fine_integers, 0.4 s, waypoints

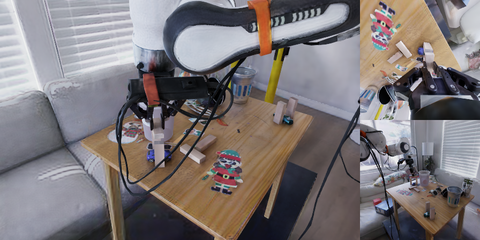R 665 205 112, 14 -14 -98, 69 73 0, 24. Camera 332 591 434, 48 -70 -52, -82 -57 1
66469,20460,11162,10905,27457,-1093,2353

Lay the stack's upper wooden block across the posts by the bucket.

66214,20587,10197,10841,27306,-1197,1
